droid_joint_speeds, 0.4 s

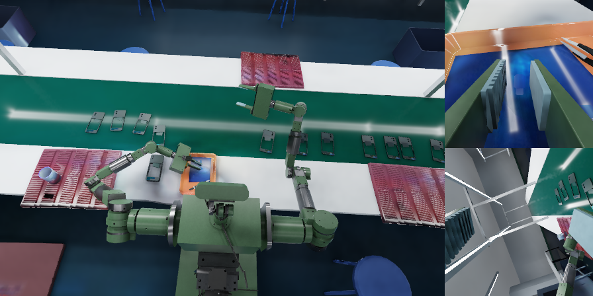R joints 155 -88 -90 -78 73 82 76, 599 -63 385, 34 94 -8, -35 5 -93, 86. L joints -120 -50 143 -114 -96 56 56, 382 135 27, -15 -87 -47, -99 17 0, 21. Camera -193 2 1247, 50 1 -87, 5 -100 2

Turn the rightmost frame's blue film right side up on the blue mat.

[0.00, 0.00, 0.00, 0.00, 0.00, 0.00, 0.00, 0.00, 0.02, -0.01, 0.00, 0.02, 0.01, -0.01, 0.02, 0.75]
